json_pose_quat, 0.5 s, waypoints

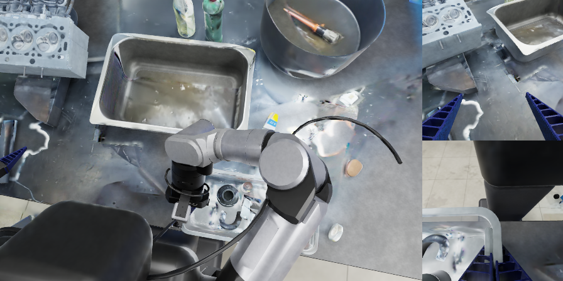R 126 -87 88, -70 -1 -71, -1 100 -1, 6. L 251 420 217, 77 -30 -57, -37 -93 -2, 103. Camera 182 -169 874, 24 6 -97, 17 -98 -2
{"right": {"position": [0.126, -0.087, 0.088], "rotation": [0.381, 0.001, -0.925, 0.006], "gripper": 0.006}, "left": {"position": [0.251, 0.420, 0.217], "rotation": [0.081, 0.869, -0.172, 0.458], "gripper": 0.103}}

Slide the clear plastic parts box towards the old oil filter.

{"right": {"position": [0.135, -0.063, 0.088], "rotation": [0.383, -0.041, -0.923, -0.011], "gripper": 0.000}}
